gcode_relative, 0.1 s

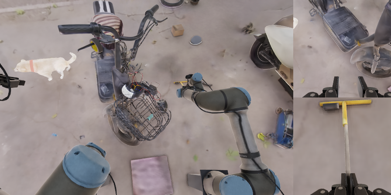R 794 -367 170, 17 1 -99, 7 -100 1, 9. L 394 560 942, 42 -17 -89, -37 -93 0, 32. Camera 77 21 1467, 43 1 -90, 2 -100 0

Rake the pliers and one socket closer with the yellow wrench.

T1 G91 G1 X-5.8 Y-0.2 Z-0.2 A0.0 B0.4 C0.0 S0.0
T2 G91 G1 X0.0 Y0.0 Z0.0 A0.0 B0.0 C0.0 S31.4
